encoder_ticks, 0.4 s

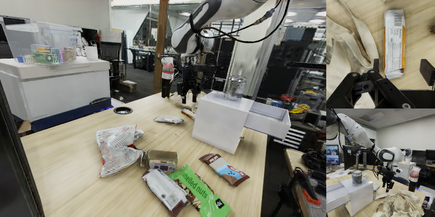R joints -15 49 -22 -80 19 112 -9, 567 -350 72, -19 12 -97, 52 85 0, 64. Camera 367 389 334, 38 -84 -39, -88 -45 10
1876,2609,1793,1143,2269,3320,1941,64

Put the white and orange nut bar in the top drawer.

1873,2636,1792,1171,2259,3251,1943,54
